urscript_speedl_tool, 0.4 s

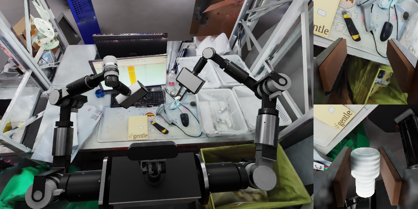R 131 805 588, -46 80 -38, 70 6 -72, 23. L -79 763 527, 34 90 29, 80 -43 41, 37. Camera 1172, 0 83 56, 100 0 0

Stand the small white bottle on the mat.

speedl(in_tool([-0.191, -0.104, -0.014, 0.13, -0.24, 0.33]), a=5) # right
rq_move(255) # right
speedl(in_tool([-0.028, 0.199, -0.034, -0.68, -0.06, -0.24]), a=5) # left
rq_move(128) # left
